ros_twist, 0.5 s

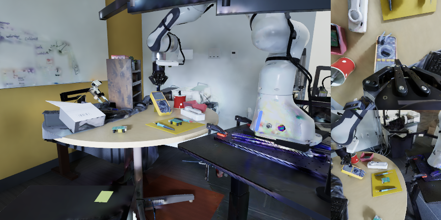R 696 8 157, 2 2 -100, 8 100 2, 1. Camera -335 761 304, 77 -60 -21, -62 -79 -1

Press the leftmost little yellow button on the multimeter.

twist: {linear: {x: 0.004, y: 0.002, z: -0.006}, angular: {x: 0.02, y: -0.01, z: 0.00}}
gripper: {position: 0.000}
